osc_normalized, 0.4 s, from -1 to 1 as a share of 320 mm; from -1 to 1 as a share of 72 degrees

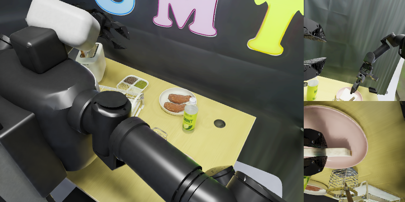R 223 -315 61, 37 64 -68, 34 59 74, 15. L 370 26 477, -14 -96 -24, -24 26 -94, 36. Camera -232 -490 924, 60 40 -69, 55 -84 0

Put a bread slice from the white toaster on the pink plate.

[-0.017, -0.027, -0.018, -0.047, 0.028, 0.002, -0.07, 0.000, 0.000, 0.000, 0.000, 0.000, 0.000, 0.22]
